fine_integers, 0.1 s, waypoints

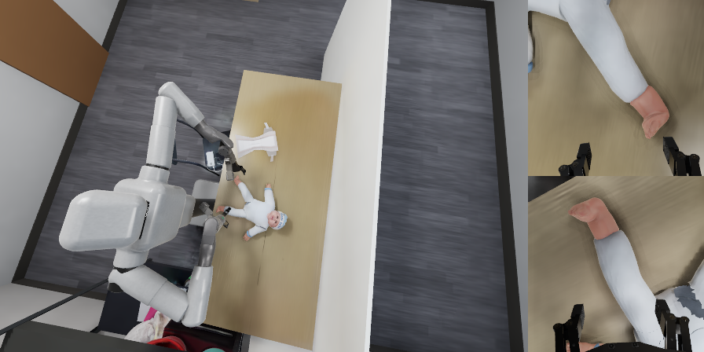R 243 1 149, -2 10 -99, 40 91 8, 72. L 270 276 125, 24 -42 -88, -96 -26 -14, 71. Camera 474 131 1166, -3 15 -99, 99 16 0
24314,85,14876,-6384,-30325,-1464,7240,26961,27642,12520,22548,-17856,6862,7124

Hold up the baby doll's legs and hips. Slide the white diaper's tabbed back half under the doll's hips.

23851,750,14683,-5660,-30533,-1127,7240,26808,28680,12196,22974,-17443,7080,7239
